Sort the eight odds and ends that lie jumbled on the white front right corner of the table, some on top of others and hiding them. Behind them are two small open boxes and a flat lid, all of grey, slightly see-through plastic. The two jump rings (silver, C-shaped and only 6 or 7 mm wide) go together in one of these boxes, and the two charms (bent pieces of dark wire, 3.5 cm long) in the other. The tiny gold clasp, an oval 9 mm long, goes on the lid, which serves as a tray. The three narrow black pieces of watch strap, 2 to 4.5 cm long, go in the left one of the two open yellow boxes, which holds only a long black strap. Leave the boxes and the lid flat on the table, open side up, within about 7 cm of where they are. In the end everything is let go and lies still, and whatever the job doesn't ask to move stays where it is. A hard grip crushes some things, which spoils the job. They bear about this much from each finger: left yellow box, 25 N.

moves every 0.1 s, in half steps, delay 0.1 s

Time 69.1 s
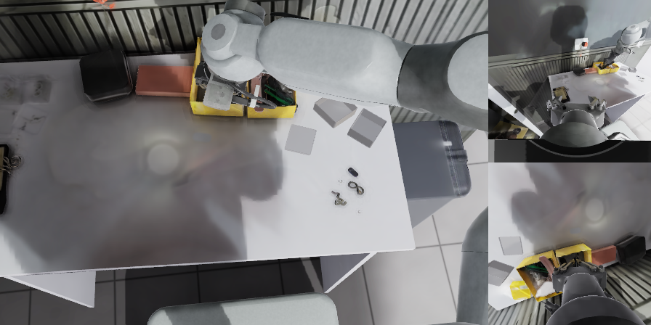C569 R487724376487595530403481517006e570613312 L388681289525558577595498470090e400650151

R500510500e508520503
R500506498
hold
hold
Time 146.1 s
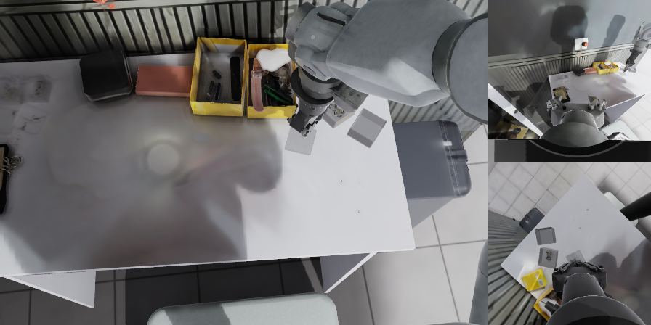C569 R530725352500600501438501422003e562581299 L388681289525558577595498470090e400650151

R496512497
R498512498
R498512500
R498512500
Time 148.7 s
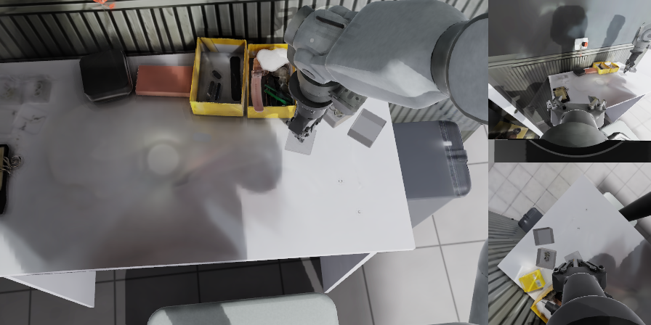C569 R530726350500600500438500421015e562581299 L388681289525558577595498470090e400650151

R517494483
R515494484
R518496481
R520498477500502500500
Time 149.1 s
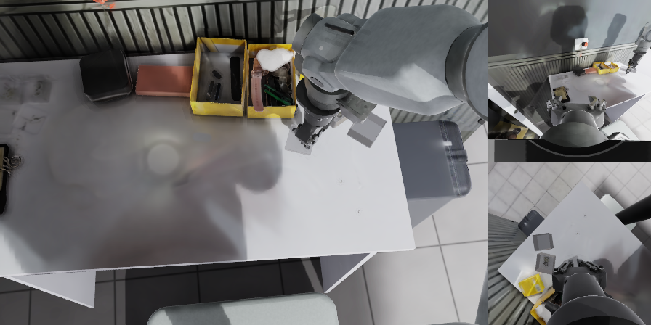C569 R533725346500600500438500421015e564578297 L388681289525558577595498470090e400650151

R521498475
R519496475
R515496482
R515496482
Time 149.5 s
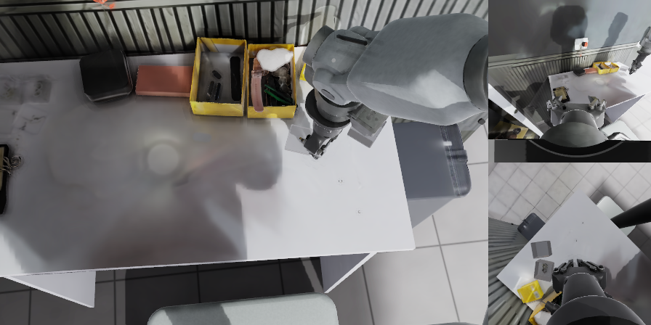C569 R536725341500600500438500422015e567576295 L388681289525558577595498470090e400650151

R518498479500502500500
R518498477
R518498477
R518498477
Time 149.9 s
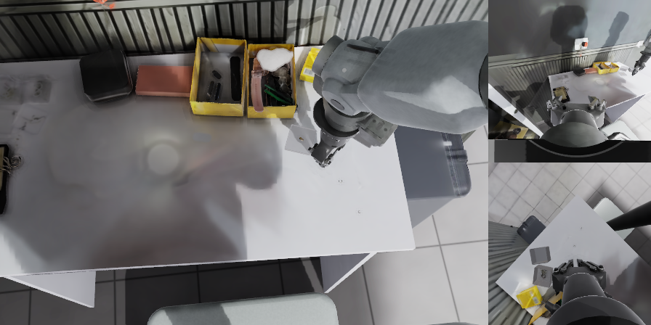C569 R539725337500600500437500422015e569574294 L388681289525558577595498470090e400650151

R521498475
R520498477500502500500
R513498486
R513498486
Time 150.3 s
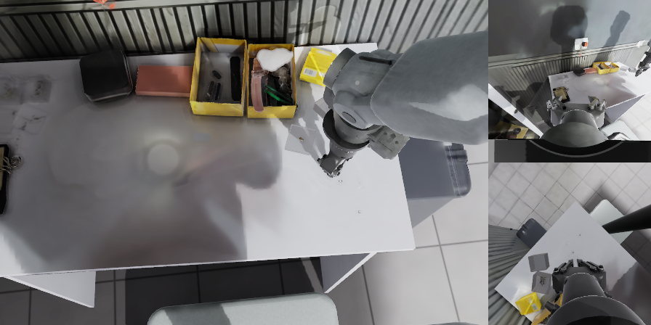C569 R543725332500600500437500422015e572573292 L388681289525558577595498470090e400650151

R516498480
R521498475
R518498477
R518498477
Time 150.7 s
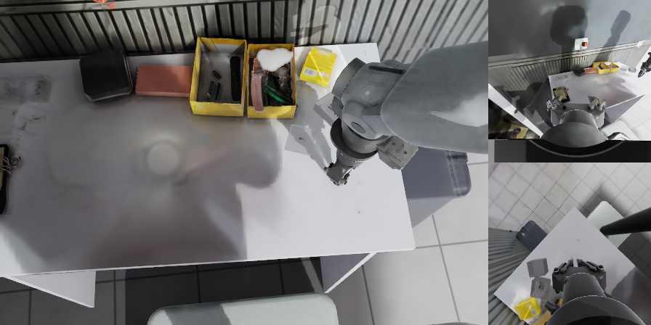C569 R546725328500600500437500423015e574571290 L388681289525558577595498470090e400650151

R518498479500502500500
R516498480
R513498484
R513498486
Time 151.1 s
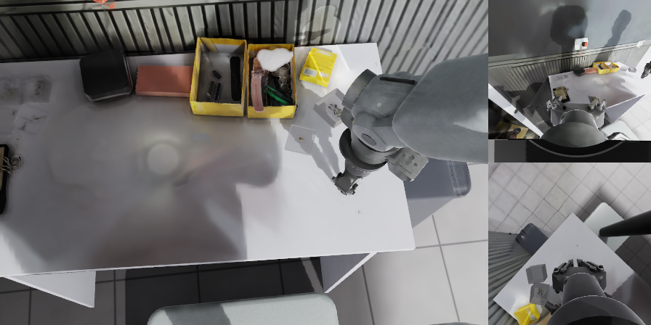C569 R548726324500600499436500423015e577570288 L388681289525558577595498470090e400650151

R512498488
R510498488
R510498490
R510498492
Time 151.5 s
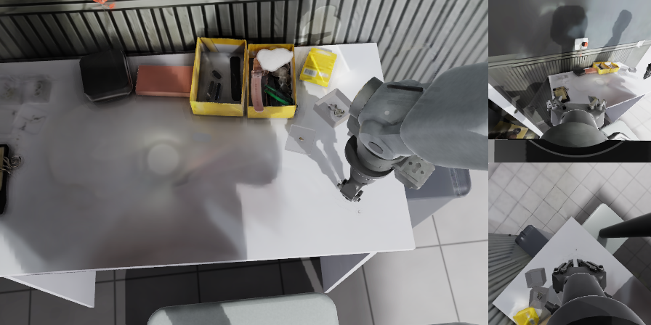C569 R550726321500600499436500423015e578569287 L388681289525558577595498470090e400650151

R510498492
R508498491
R507498493502502500500
R507498495
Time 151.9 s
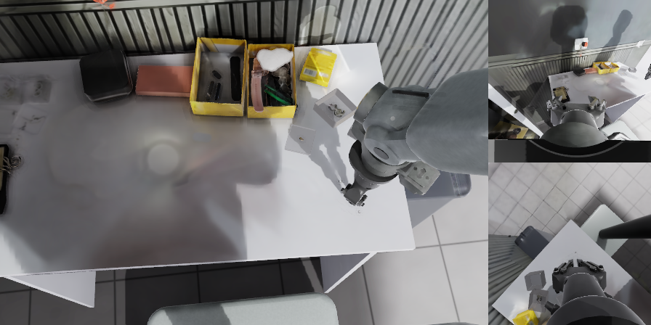C569 R552726319500600500436500423015e579569286 L388681289525558577595498470090e400650151

R508498491
R505498493
R507498493
R507498493
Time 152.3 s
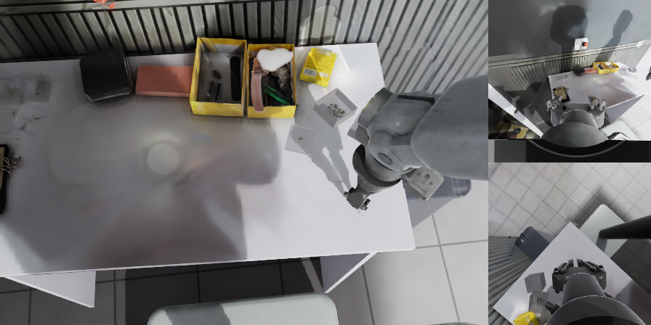C569 R553726318500600500436500423015e580568285 L388681289525558577595498470090e400650151

R507498493
R507500493
R507500495
R505498495
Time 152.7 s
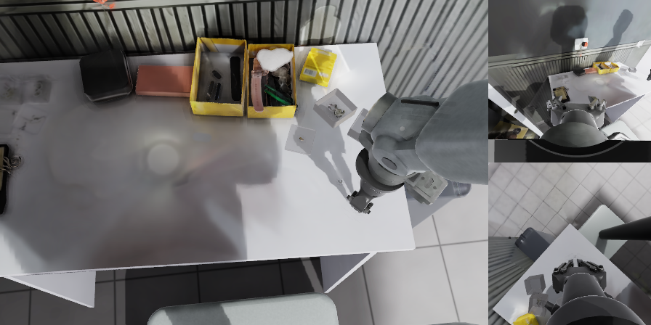C569 R554726316500600500436500423015e581568284 L388681289525558577595498470090e400650151

R502498498
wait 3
R502502500
R504506499
R505508497
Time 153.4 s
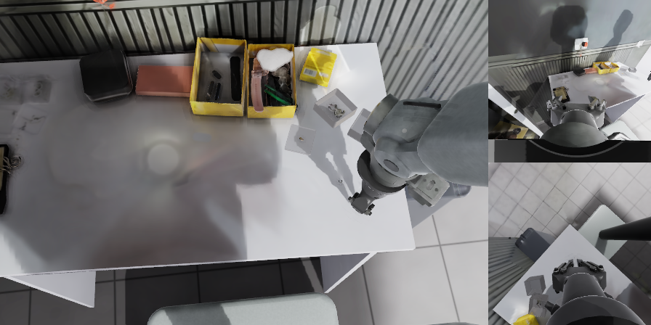C569 R554726316500600501436500424015e581568284 L388681289525558577595498470090e400650151

R503510494
R503510494
R503510494
R503508494
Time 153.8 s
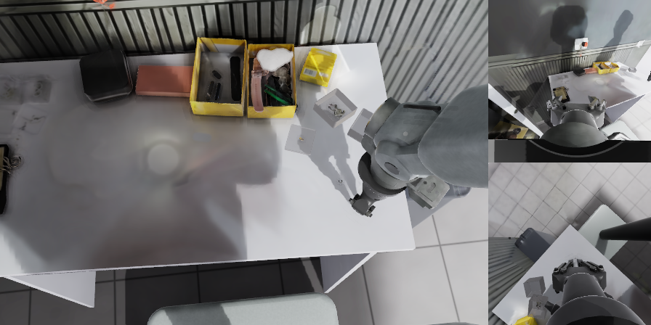C569 R555727316500600501436501424015e582569285 L388681289525558577595498470090e400650151

R501508496
R500510498
R500512498
R500508500
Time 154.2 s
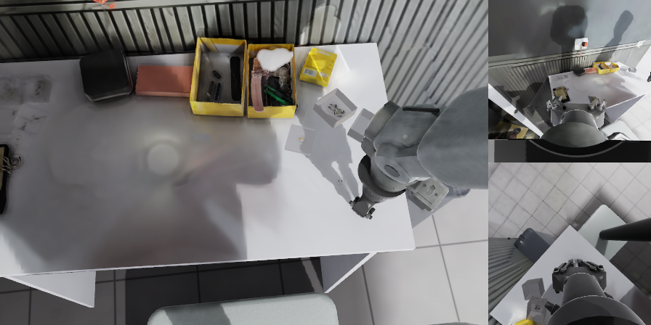C569 R555729315500600500436500424015e582570286 L388681289525558577595498470090e400650151

hold
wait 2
R500504500498502500494
R500504500498502500494
R498504498500500500492
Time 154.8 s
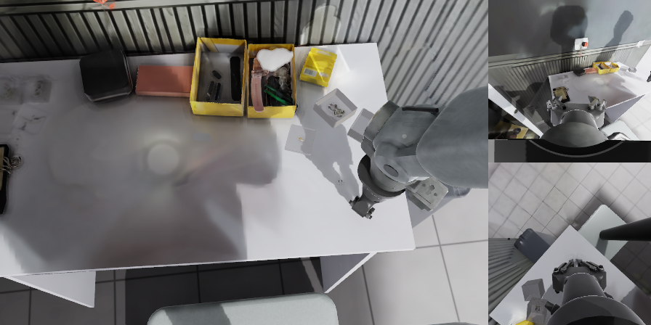C569 R555729315500600500435500424011e582570286 L388681289525558577595498470090e400650151

R497504495500500502494
R497496493498500502495
R499486496
R502476502
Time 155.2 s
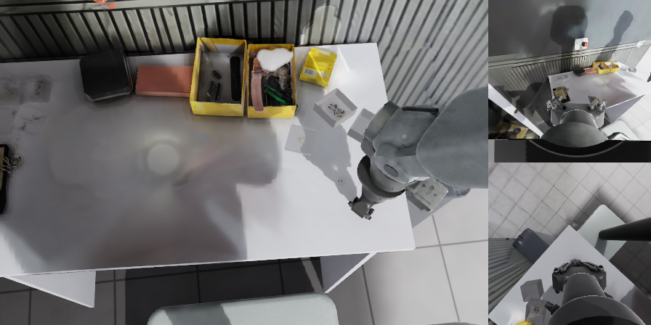C569 R555729315500600499435499424004e582570286 L388681289525558577595498470090e400650151

R503472507
R503482507502500498504
R503492505
R504496503
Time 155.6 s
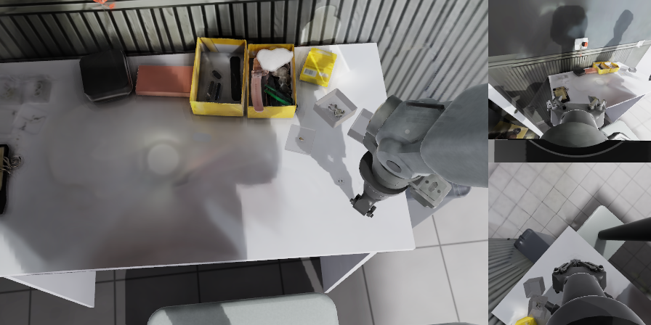C569 R555726315500600499435499424004e582568284 L388681289525558577595498470090e400650151

R503496505
R503496505
R503496505
R501498504
hold
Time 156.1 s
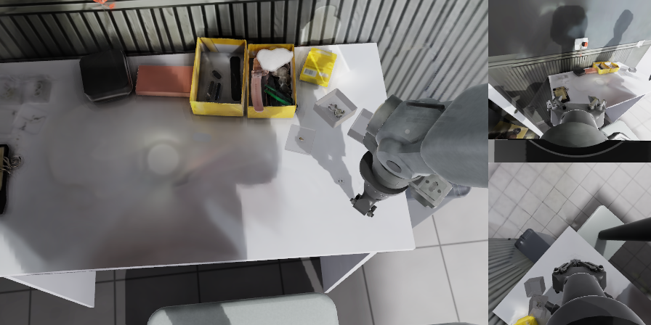C569 R555725315500600500435500424004e582568283 L388681289525558577595498470090e400650151

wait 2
R502498513
R504494525
R505494529
R503496527
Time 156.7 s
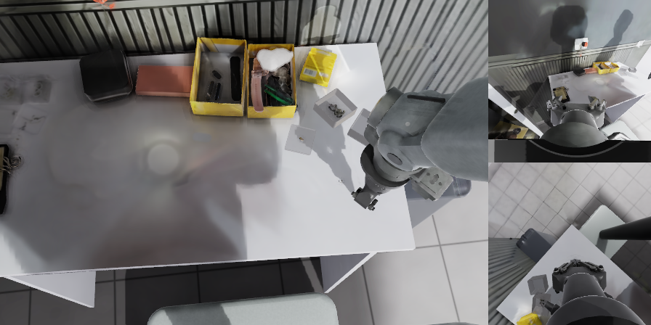C569 R556724318500600500435500424004e582568283 L388681289525558577595498470090e400650151

R503496527
R503496527
R503496527
R503496527
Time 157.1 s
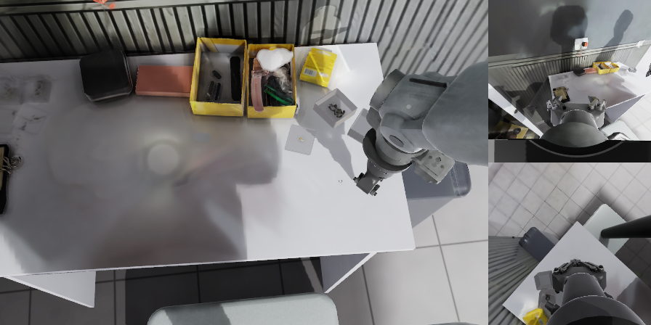C569 R557723324500600500435500424004e581568284 L388681289525558577595498470090e400650151

R503496527e484502507
R503496527e482502509
R505496527
R505496529
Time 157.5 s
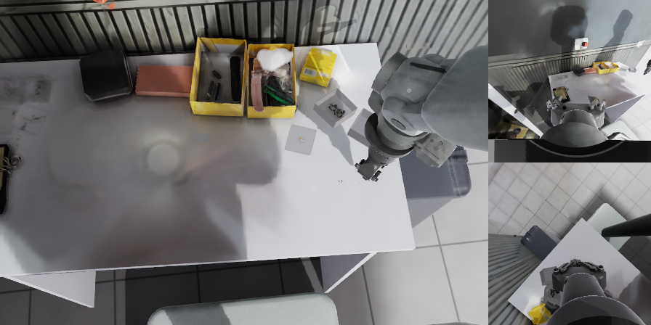C569 R557722329500600500435500424004e580569285 L388681289525558577595498470090e400650151

R505498527
R504498521
R503498519
R504498523
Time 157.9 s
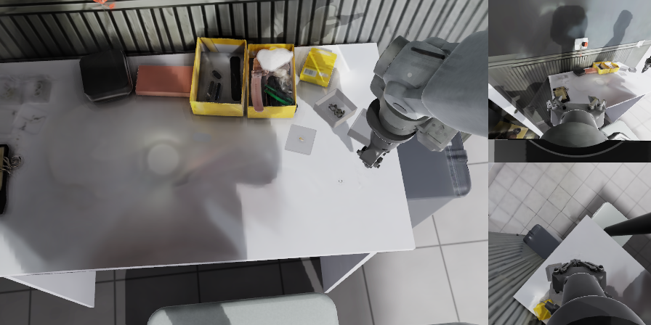C569 R558721335500600500435500424004e579570287 L388681289525558577595498470090e400650151

R503498527
R503498529
R503496529
R502498523
